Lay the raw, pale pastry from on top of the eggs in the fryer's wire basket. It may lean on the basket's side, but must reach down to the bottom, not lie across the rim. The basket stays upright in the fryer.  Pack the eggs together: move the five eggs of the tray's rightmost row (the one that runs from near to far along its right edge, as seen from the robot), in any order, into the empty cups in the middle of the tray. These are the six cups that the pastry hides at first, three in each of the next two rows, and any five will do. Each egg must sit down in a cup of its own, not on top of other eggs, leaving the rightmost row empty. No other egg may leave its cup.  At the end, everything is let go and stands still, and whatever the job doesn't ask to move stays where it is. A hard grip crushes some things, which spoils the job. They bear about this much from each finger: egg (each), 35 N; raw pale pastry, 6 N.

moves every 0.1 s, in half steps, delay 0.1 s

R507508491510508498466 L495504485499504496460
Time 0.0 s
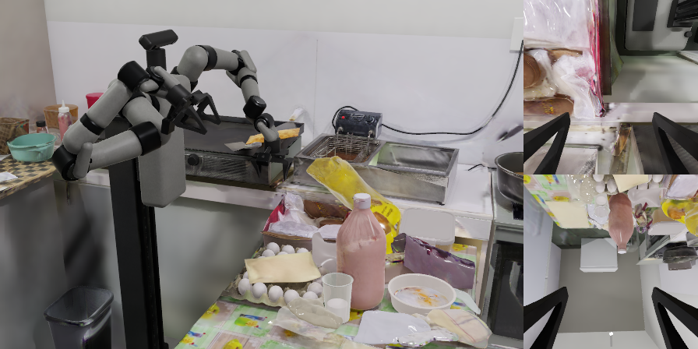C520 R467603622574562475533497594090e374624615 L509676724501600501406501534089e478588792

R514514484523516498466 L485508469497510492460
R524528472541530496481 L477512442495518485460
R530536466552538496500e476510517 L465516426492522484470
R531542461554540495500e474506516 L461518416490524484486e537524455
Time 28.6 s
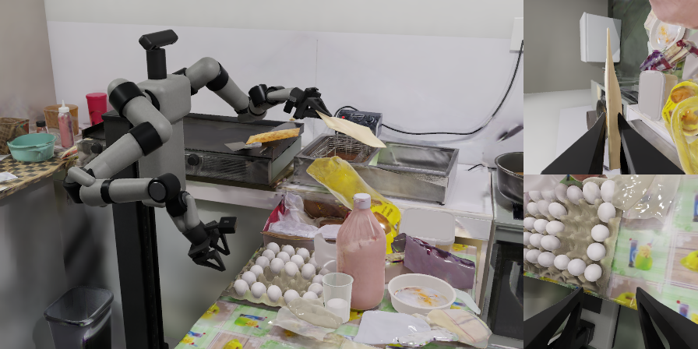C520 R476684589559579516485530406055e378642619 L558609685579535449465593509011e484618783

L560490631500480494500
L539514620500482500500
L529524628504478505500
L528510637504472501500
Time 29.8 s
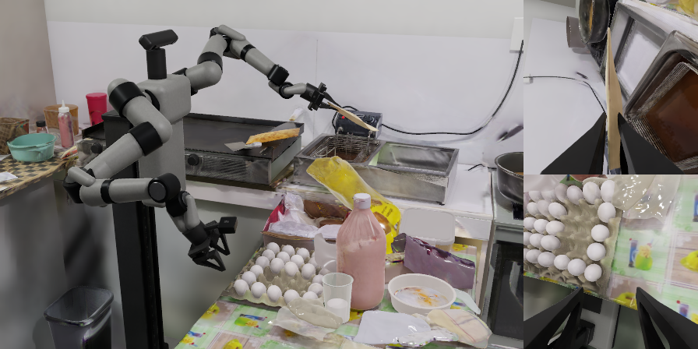C520 R476684589559579516485530406055e378642619 L569625761588548500452587488011e461567800

L504506569499480504500
L504496545501486502500
L499500528501492502500
L499500515
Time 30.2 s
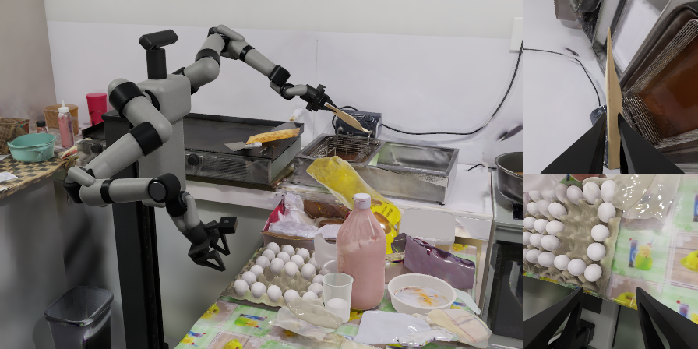C520 R476684589559579516485530406055e378642619 L569627771586551508451586483011e460567800

L501496508
L500496506
L500498506
L500498506
L499496504
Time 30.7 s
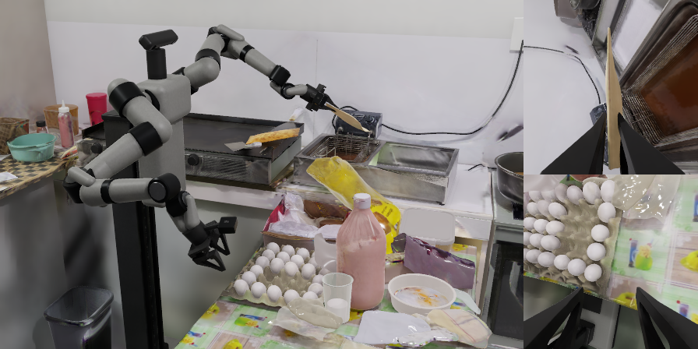C520 R476684589559579516485530406055e378642619 L569627771586551509451585483011e460567800

L499496503
hold
hold
hold
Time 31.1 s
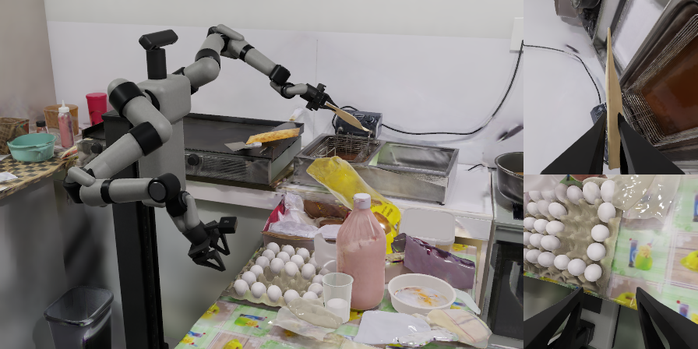C520 R476684589559579516485530406055e378642619 L569627772586551509451586483011e460567800

hold
L497520503497496503500
L496540506493492509500
L496568508490488512500
L494588502488488513500
L494596500490492512500
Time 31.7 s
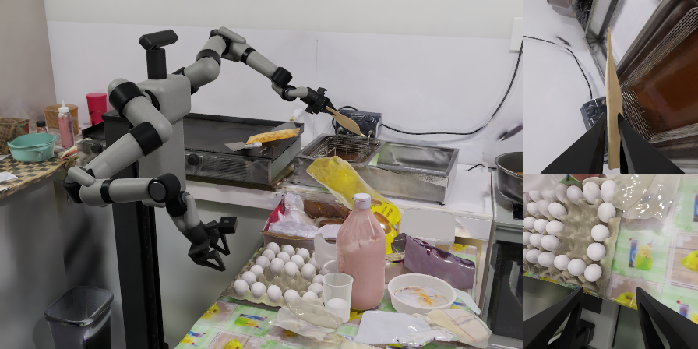C520 R476684589559579516485530406055e378642619 L569636774581557512448581474011e462571801

L495588498495496508500
L497566499497498503500
L499552496499498503500
Re494490496 L502536499500500500534
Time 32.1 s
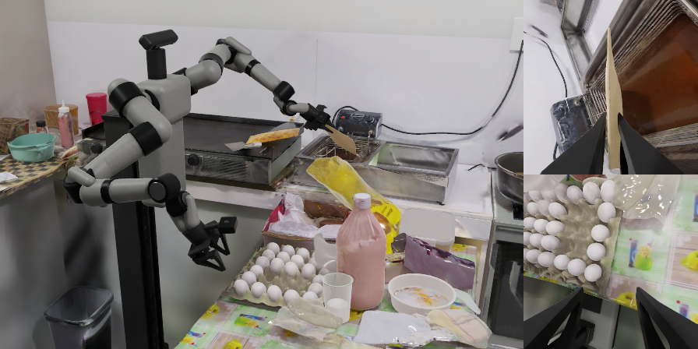C520 R476684589559579516485530406055e378642619 L567651774577562513444577470011e466579801

Re494488494 L501526497499500498534
R496504495 L501520497493500505521
R497506497 L502522495488500513500
R497502499 L495528493483498519500
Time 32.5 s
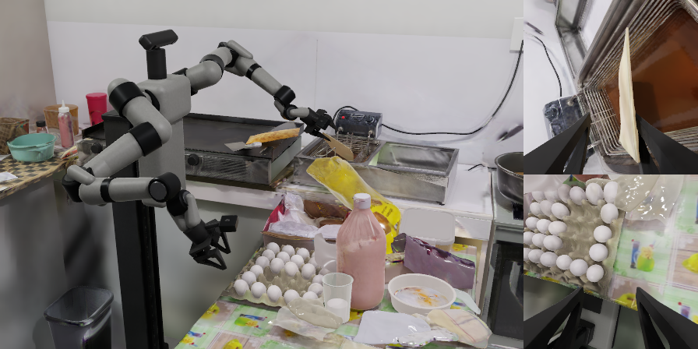C520 R477684590559579516486530406055e377641619 L567656775574567512440572466045e467581801

R500500500 L494528489481496518500
L487530481481496518500
L484526478482496515500
R513510508495502504500 L472520470487496511500
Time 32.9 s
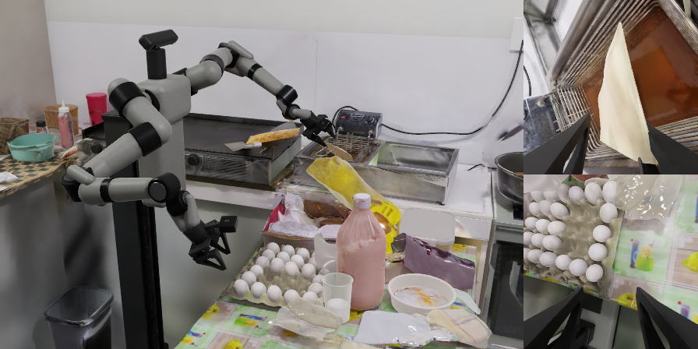C520 R477684589559580515485529406055e380642618 L564661773565576507434561456045e467581801

R527518516489506510500 L464516466492498507500
R550526533485508518500 L453496459498500505500
R569522539478508521500e585530493 L447482460
R578522544478508521500e601542510 L455444465502506499500
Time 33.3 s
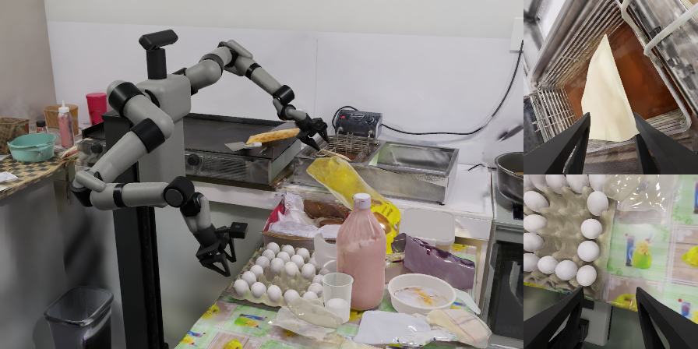C520 R485693596545589501475513404055e391648621 L555659765562578504432557454045e464576801

R577520536477510519500 L461424467502514499500
R569534537483508512500 L467402478502518499500
R566548548493506505500 L472392482500520500500
R541542530497504503500 L485408488501516497500e437458497
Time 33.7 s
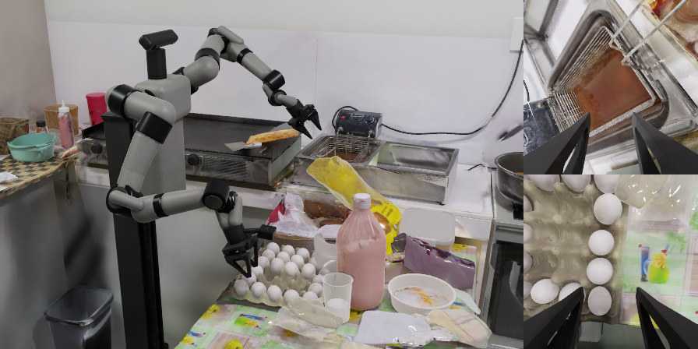C520 R495702603536593489470500405056e405657628 L548642761562578498427557462045e457566800

R526528518 L493432492501512497500e455486504
R518506508e515510518 L505460483499508496500
R509498501e511508513 L510478486499504496500
R507496508 L502500495
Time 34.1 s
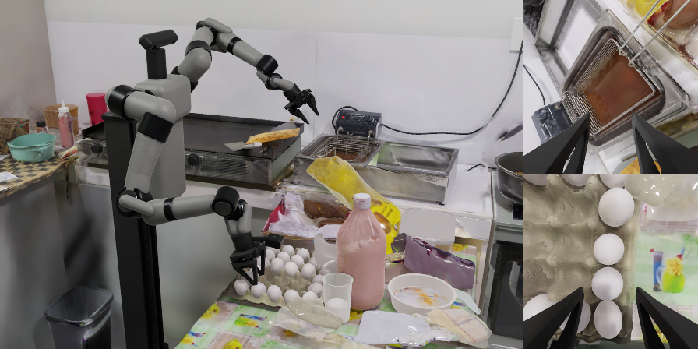C520 R498706604535593487469499405056e410660632 L547633760563578496426558466045e449561800

R506492504 L501506496
R506494504 L501506496
R504494505 L499506496
R503496503 L499504498
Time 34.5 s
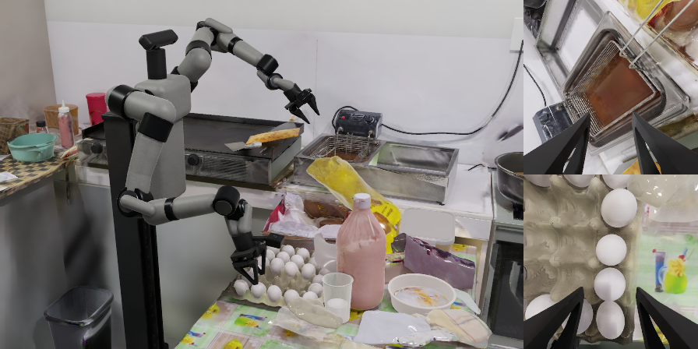C520 R498706605535593488469500405056e410660632 L547633759563578495426558466045e450561800

R503496501
hold
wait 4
R503520497503500508500
R505542496504500516500
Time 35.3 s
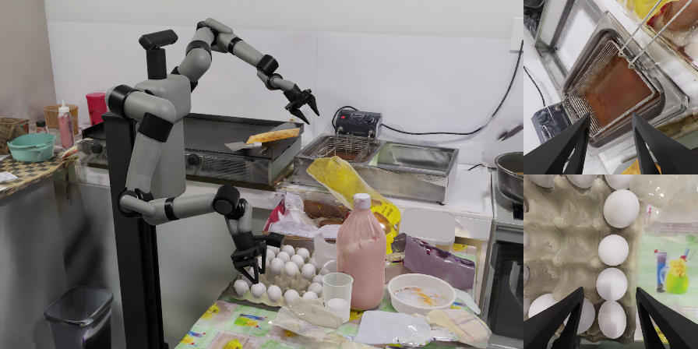C520 R499706604534593489469500405056e411660632 L547633759562578495426557466045e450561800

R503546497502500512500
R503534503
R502524499e503510514
R498522501e504510518
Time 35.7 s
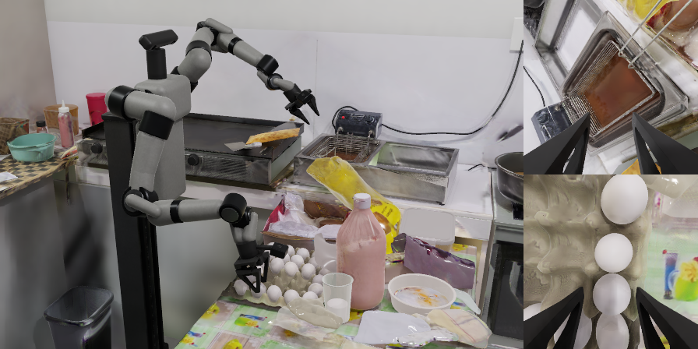C520 R500713603529595489469499405056e414659632 L547633759562578495426557466045e450561800

R499516504
R498514505
R496510501500500500483
R496508501501500502483
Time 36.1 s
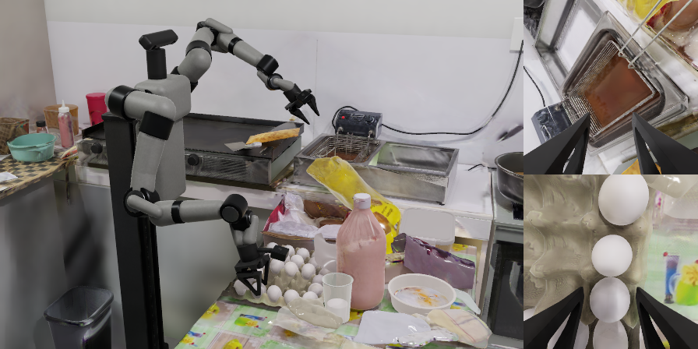C520 R500714604530595490469500405047e414660633 L547633759562578495426558466045e450561800

R496508501501500502491
R498506501
R496508501
R496508501
R496484501501500502506
R496462501
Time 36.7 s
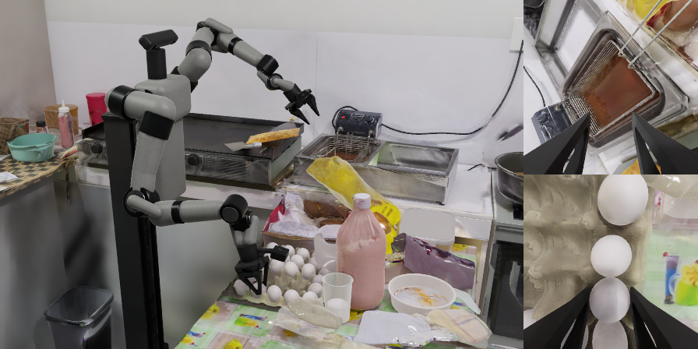C520 R500714604529595490469499405042e414660634 L547633759562578495426558466045e450561800

R501438508496500489500
R512424515493500475500
R520448550493500475500
R527476580493500479500e496540582
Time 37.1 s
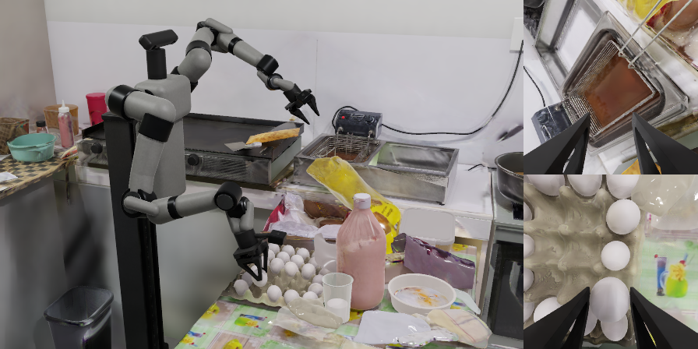C520 R501702607539591486469499405042e412663639 L547633759562578495426558466045e450561800

R537496602496500484500e508540593
R538502599502500487500
R527504556500502494500
R514508521499502503500
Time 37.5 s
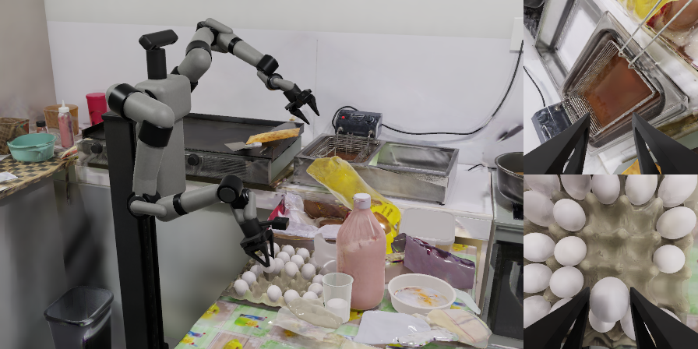C520 R507704627546588488471502404042e413669651 L547633759562578495426558466045e450561800

R505504496e516502520
R506496498e512502515
R505486502
R505488502
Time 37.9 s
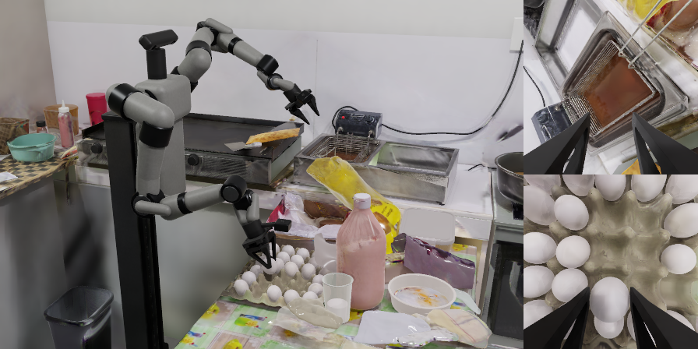C520 R507706626544589485469500405042e415669654 L547633759562578495426558466045e450561800

R504488501
R502490499
R503494501
hold
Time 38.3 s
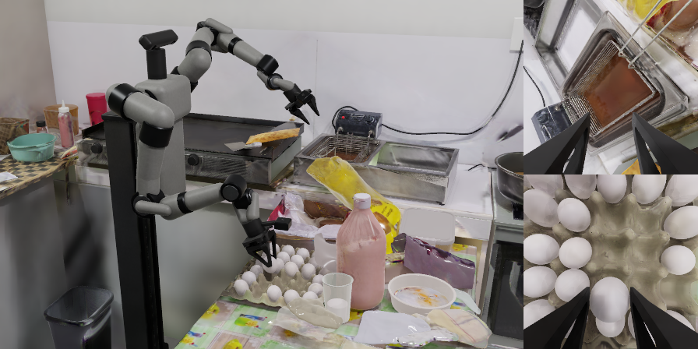C520 R508705626544588485469500405042e415669655 L547633759562578495426558466045e450561800

hold
hold
R499522498503500508500
R501544497505500515500
R501546497505500515500
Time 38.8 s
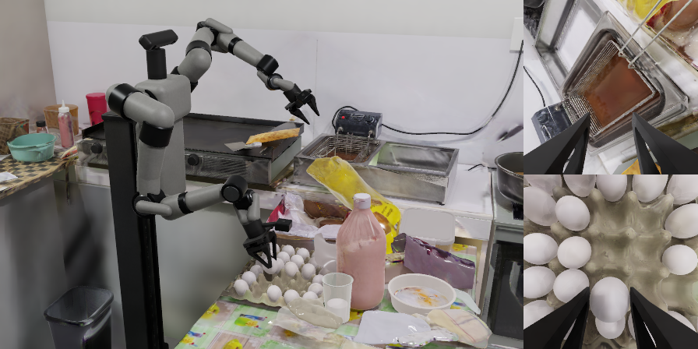C520 R507709626539591487469499405042e416669654 L547633759562578495426558466045e450561800

R504530499503500509500
R501522497503500509500
R499518498503500509500e522496507
R497514497501500508500e514498510
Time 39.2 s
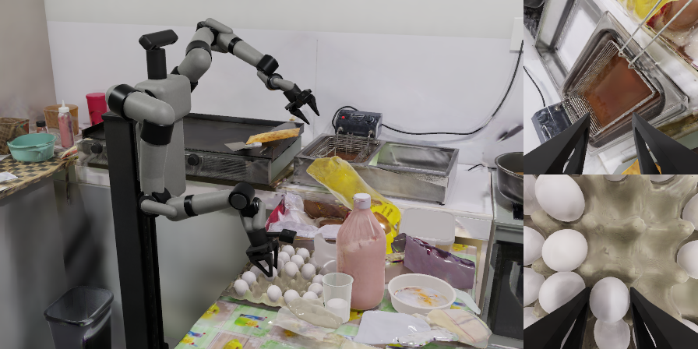C520 R508714626534593490469500405042e420668654 L547633759562578495426558466045e450561800

R497512497
R495510498501500502514
R495508498501500502507
R497504497
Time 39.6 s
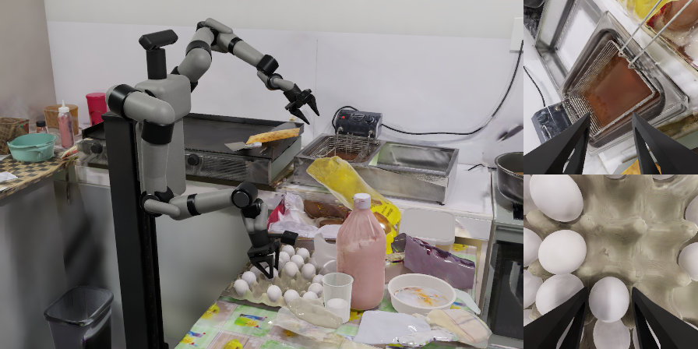C520 R509714626533594489469500405051e421668654 L547633759562578495426558466045e450561800

R497504497
R497506497
R497504497
hold
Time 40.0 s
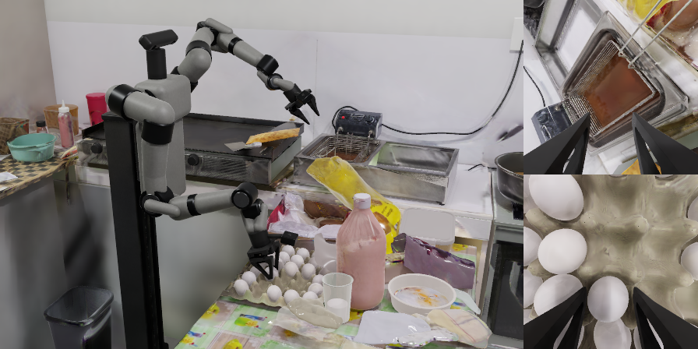C520 R508715626533594490469500405049e421668655 L547633759562578495426558466045e450561800

R501478497497502492500
R502456499495502485500
R494442494493500481500
R486446490493500481500
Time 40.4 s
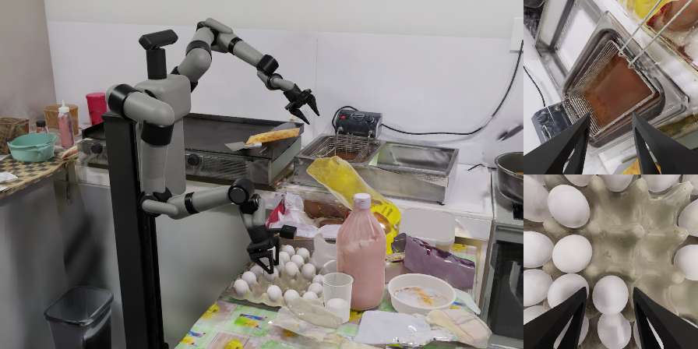C520 R509707626541590488469501405049e418669655 L547633759562578495426558466045e450561800

R461468469495500491500
R443488459
R432498448
R435502456
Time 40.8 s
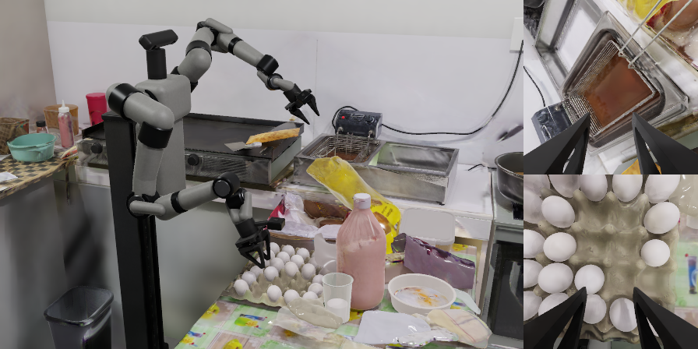C520 R500702617545588485468500405049e409669651 L547633759562578495426558466045e450561800

R434510458503500508500
R435514456505500515500
R457510471504498511500
R472510476498500507500
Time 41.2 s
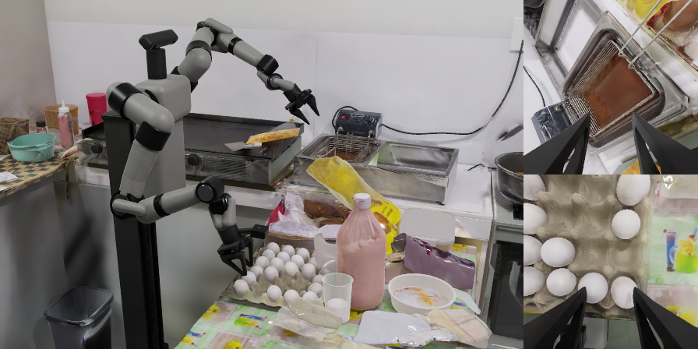C520 R488704609539591488469500405049e401667645 L547633759562578495426558466045e450561800

R493504492
hold
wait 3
R499522492502500506500
R502544487505500515500
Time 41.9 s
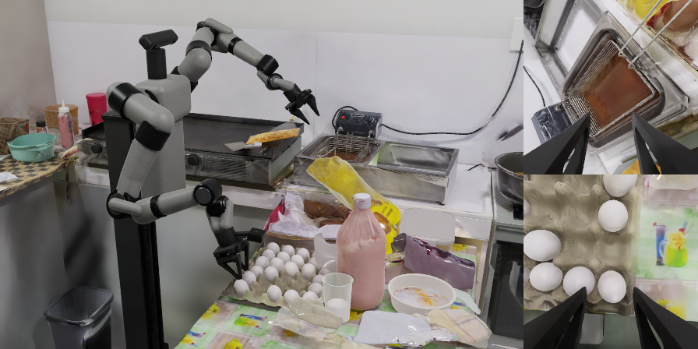C520 R486707608537592488468500405049e400666642 L547633759562578495426558466045e450561800

R503544490505498515500
R511522496501498508500
R507514495
R506512498
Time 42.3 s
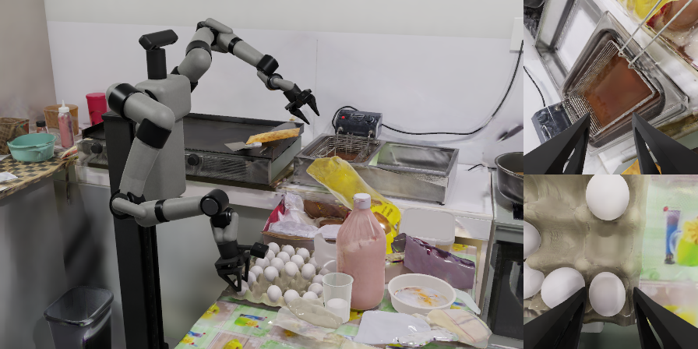C520 R486714607529595491469501405049e403665640 L547633759562578495426558466045e450561800

R503510501
R501510502
R501506502500498500486
R501504502500498500486
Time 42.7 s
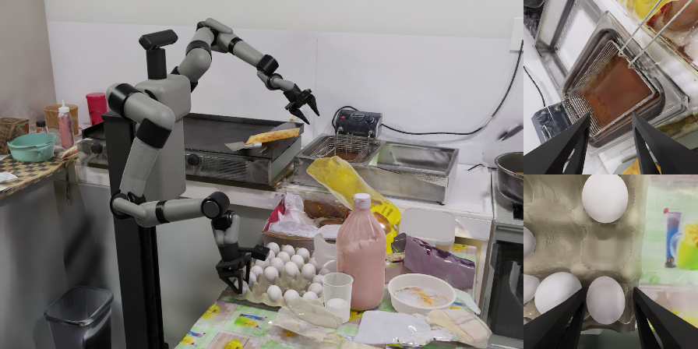C520 R487715607530595491469501405042e403665639 L547633759562578495426558466045e450561800

R502500499498500501493
hold
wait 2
R500480500497500497506
R500458500498500494500
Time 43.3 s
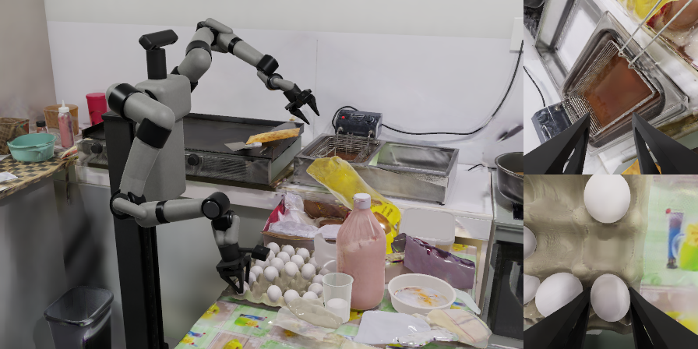C520 R487715607530595491469501405039e402665640 L547633759562578495426558466045e450561800

R508434504495500487500
R515424505493500481500
R536448523495500481500
R554474531496500482500
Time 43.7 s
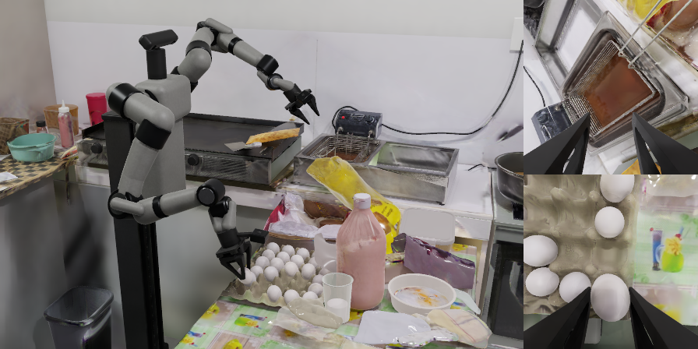C520 R491702609541590486469499405039e404666642 L547633759562578495426558466045e450561800

R569492539500500487500
R570498528500502494500
R554500514500502500500
R534502507501500502500
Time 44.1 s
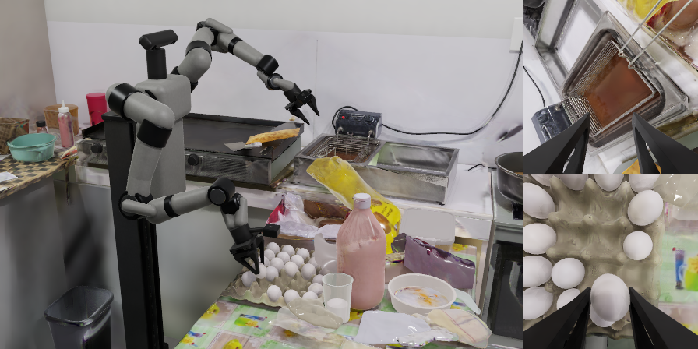C520 R501704615542590487469501405039e409667645 L547633759562578495426558466045e450561800

R515502499
R506498500
R506492498
R506492498
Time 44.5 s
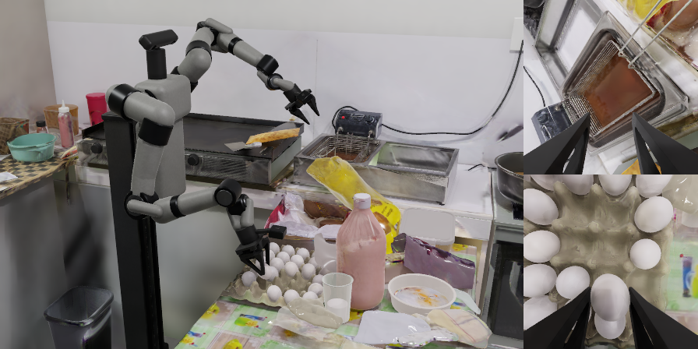C520 R503705615541590488469501405039e412667645 L547633759562578495426558466045e450561800

R506492498
R506492498
R504494499
R502496499
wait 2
R499522498501500508500
R498544494504500516500
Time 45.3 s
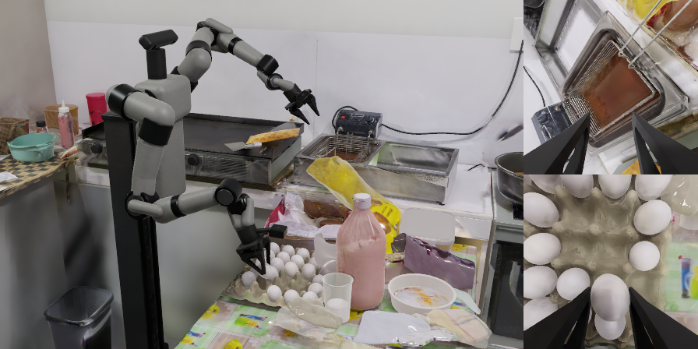C520 R503706614540591487469500405039e413666645 L547633759562578495426558466045e450561800

R499546496505500515500
R499532498504500511500
R503520503503500509500
R503514503505500507500
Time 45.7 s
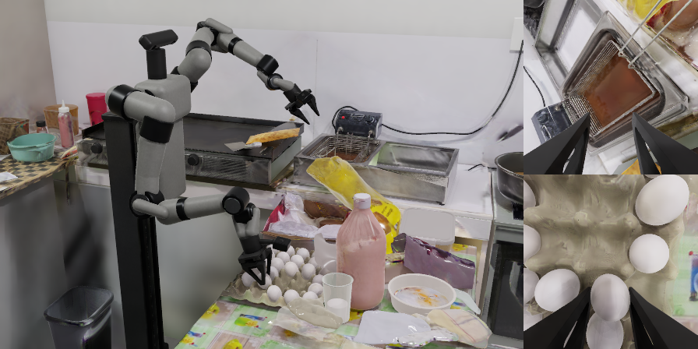C520 R503714614531594489469499405039e416665643 L547633759562578495426558466045e450561800

R501510504
R499510503
R499508503503500501514
R497506503503498501507
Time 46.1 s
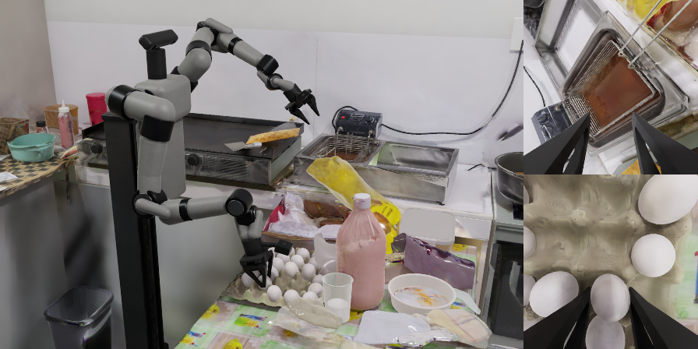C520 R503715613529595490468499405044e418665643 L547633759562578495426558466045e450561800

R499504503
R499504504e503502508
R499502504e503504509
R498502507
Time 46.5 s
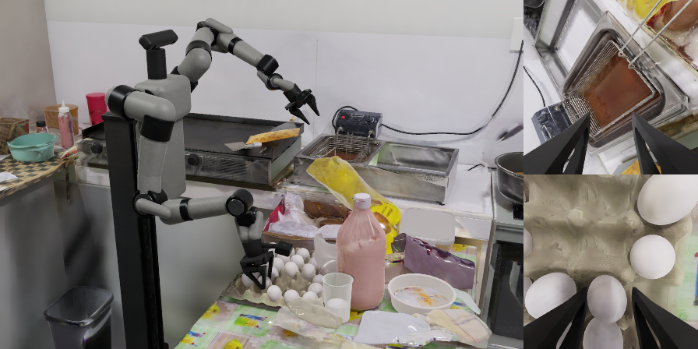C520 R503715613529595490469499405047e418665643 L547633759562578495426558466045e450561800

R499500504
R499478503497500492500
R498456501495500485500
R499448492494502483500
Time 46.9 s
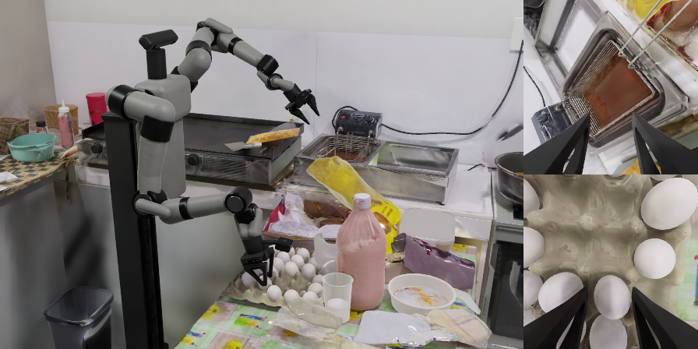C520 R505710615536593489470500405047e417665644 L547633759562578495426558466045e450561800

R498452484495502485500
R518474451501500502507
R535498415507500521507
R533498422505502519500
